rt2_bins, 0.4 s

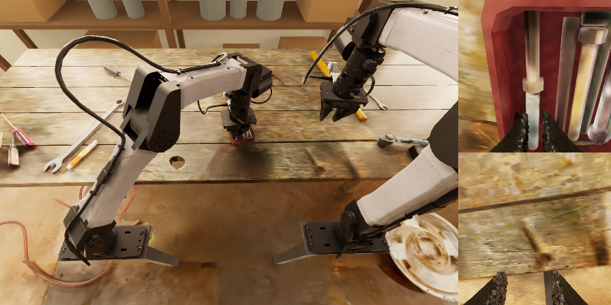R 292 -292 146, -1 0 -100, -16 -99 0, 34. L 330 -38 21, -1 4 -100, 19 -98 -4, 13. Camera -83 1 556, 54 -2 -84, -2 -100 1

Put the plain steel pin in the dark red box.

0 128 128 128 128 128 128 159 127 129 133 128 128 128 223
